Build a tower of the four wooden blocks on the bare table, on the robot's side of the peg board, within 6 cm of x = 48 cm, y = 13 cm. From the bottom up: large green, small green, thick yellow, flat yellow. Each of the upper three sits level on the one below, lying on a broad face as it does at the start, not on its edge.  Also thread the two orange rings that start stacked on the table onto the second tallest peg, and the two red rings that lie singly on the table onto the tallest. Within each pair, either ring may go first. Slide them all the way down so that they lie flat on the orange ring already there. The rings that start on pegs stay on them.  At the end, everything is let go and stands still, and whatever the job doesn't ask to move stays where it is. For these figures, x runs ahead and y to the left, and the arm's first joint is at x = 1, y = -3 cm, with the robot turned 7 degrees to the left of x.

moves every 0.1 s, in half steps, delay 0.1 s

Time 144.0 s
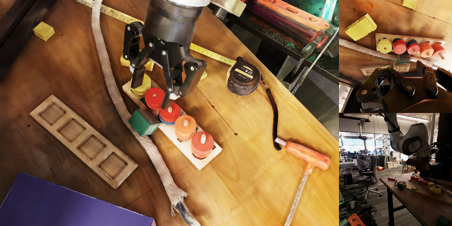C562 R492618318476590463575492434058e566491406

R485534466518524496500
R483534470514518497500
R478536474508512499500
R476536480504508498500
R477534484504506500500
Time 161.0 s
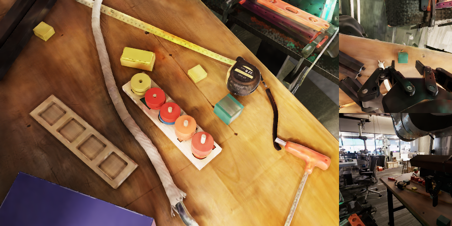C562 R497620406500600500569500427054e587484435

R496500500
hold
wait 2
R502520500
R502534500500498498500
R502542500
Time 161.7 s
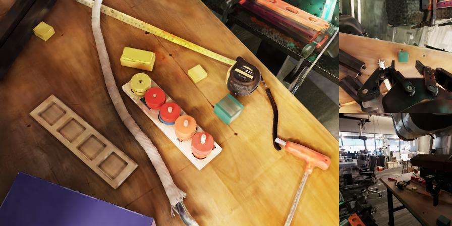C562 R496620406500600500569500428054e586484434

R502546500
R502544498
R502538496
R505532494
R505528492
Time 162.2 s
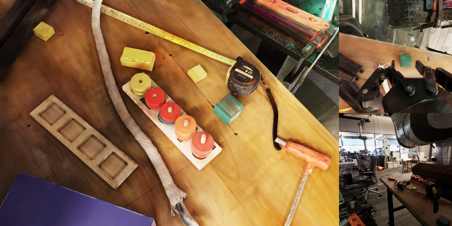C562 R496626407500600502570501429054e581484431

R505524492
R507522491
R507518491
R507516491
R507514491
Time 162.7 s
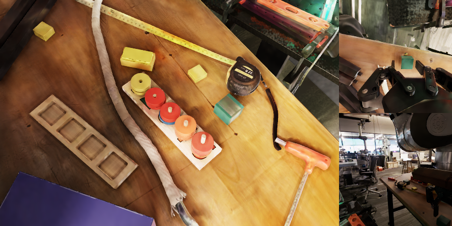C562 R496629408501600502570501429054e578484429

R507512491
R507512491
R507510491
R507508489
R507508489
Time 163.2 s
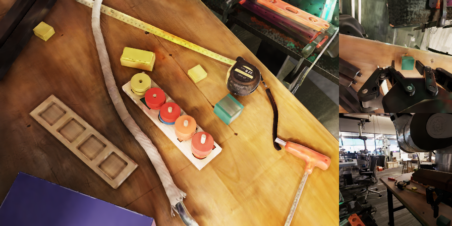C562 R496630408501600502570501429054e577485428

R507506489
R509506493496502502460
R506504497498500500460
R504502498498500500460
R502500500498500500460
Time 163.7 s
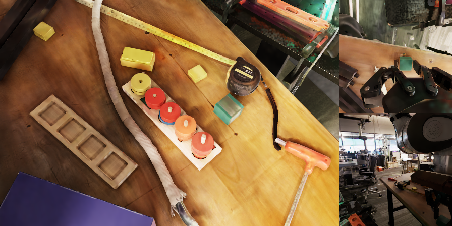C562 R497631406500600501570500428037e577485428

R500498500500500500467
R500500500500500500469
R500500500500500500469
R500500500500500500469
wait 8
R502470496
R505440490
R514434463
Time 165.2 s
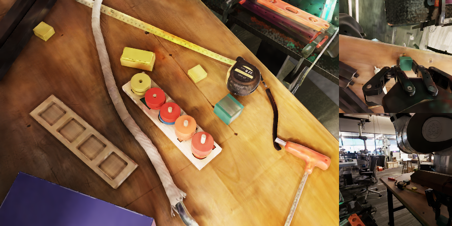C562 R496631406500600500570500428031e578484429

R526434440
R533444423504504498490
R538462415504506498490
R540474415506506499490
R542482416506506497490
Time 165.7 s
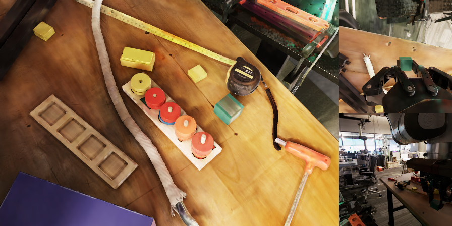C562 R500622393499600497570499429031e585484431

R531488445506506497490
R530488443506506497490
R528486438504506496490
R531486423504508496490
R524486438504506496490
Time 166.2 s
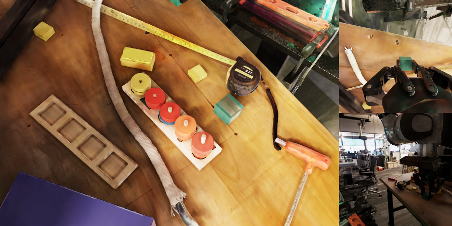C562 R506622380498600498570500429031e586483429

R525488432504508496490
R525490428505508494490
R528490416505508494490
R522492434507506495490
R523494430507506495490
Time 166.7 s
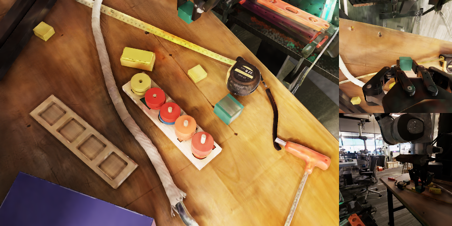C562 R511620367498600497570500428031e586483427

R523494426507508495490
R528494414507508495490
R522496434507508495490
R523496430507508495490
R523496426507508495490
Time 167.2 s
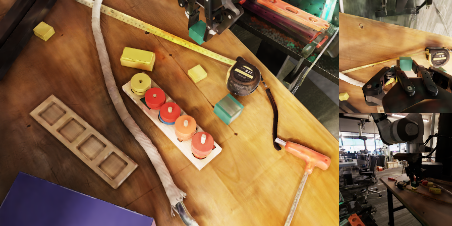C562 R516619354498600497569500428031e584484422

R528494412507508495490
R523496430507508495490
R525496428507508495490
R525496424507508495490
R528496414507508495490
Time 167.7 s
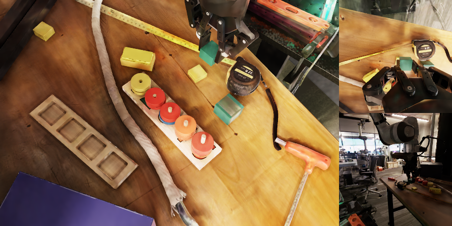C562 R520619341498600497569500427031e582485417

R523496432507506495490
R522500436507506495490
R519502444507508495490
R517502445507508495490
R517502449507508495490
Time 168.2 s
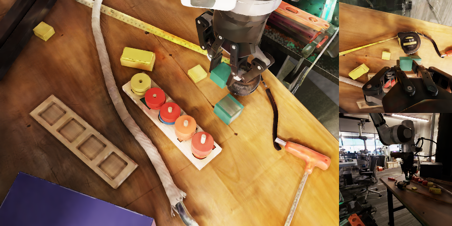C562 R524618329498600497568499427031e580486412

R516500455506506497490
R513500465508506497490
R511504473508506497490
R508508481508506497490
R506512482508506497490
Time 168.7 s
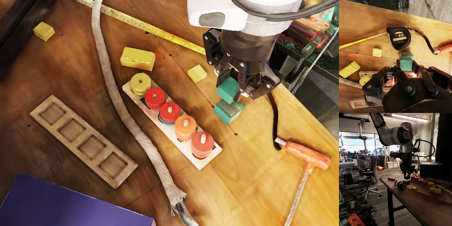C562 R526619322499600497568498427031e578487408

R506514484508506497490
R506514484506506499490
R505510486506506499490
R503504488506506499490
R501500490506506501490
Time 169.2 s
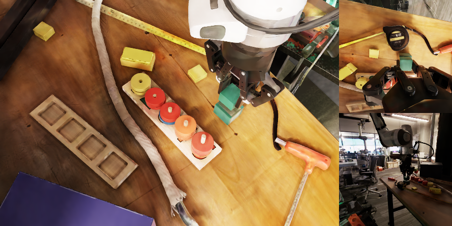C562 R527622321500600498567499426031e577488405

R499498490504504500490
R501498492504504500490
R501498494504504500490
R498500496506504501490
R498500500506502501490
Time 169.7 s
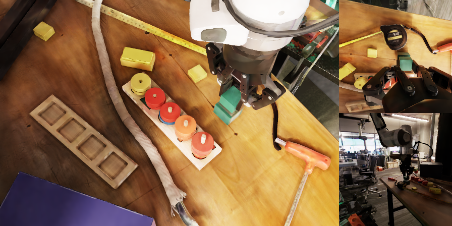C562 R528622319500600498566499425031e577489405

hold
R498500504
R498500504
R498500504
hold
